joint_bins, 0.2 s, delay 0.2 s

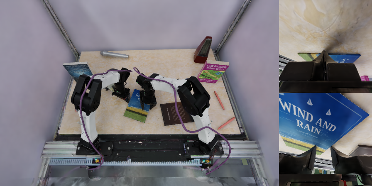R joints 44 125 90 -51 -8 40, 251 4 16, -7 15 -99, 7 -99 -15, 45. L joints -23 118 78 -56 1 -87, 304 137 13, -10 2 -99, 90 -43 -10, 0. Camera -108 20 863, 48 3 -87, 0 -100 -4

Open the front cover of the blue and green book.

124 118 115 138 121 138 127 128 128 128 128 128 128 0
